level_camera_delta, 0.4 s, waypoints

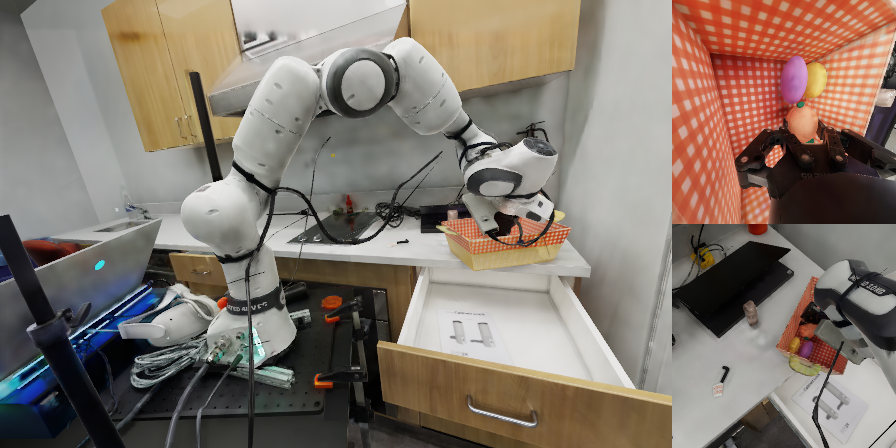R 430 345 791, -1 84 54, -1 -54 84, 50. Camera 573, -4 27 96, 99 13 0

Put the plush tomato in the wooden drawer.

R500500500500500500454
